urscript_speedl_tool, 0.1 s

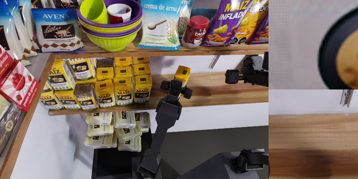R 492 506 492, -6 63 78, 100 1 6, 86. L 282 698 602, 44 15 88, 89 -1 -45, 70. Camera 794, 0 79 62, 100 0 0

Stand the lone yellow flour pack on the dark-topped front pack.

speedl(in_tool([0.000, 0.000, 0.000, 0.00, 0.00, 0.00]), a=5) # right
rq_move(0) # right
speedl(in_tool([0.026, 0.002, -0.008, 0.00, 0.00, 0.00]), a=5) # left
rq_move(165) # left
